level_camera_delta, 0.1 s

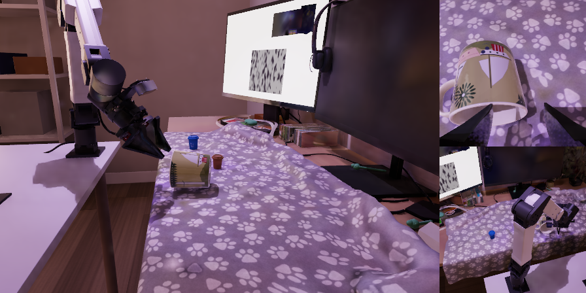R -125 188 630, 73 68 -11, -15 1 -99, 46. Camera 295, 0 27 96, 100 0 0

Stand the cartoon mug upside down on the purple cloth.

R506486510506502524519
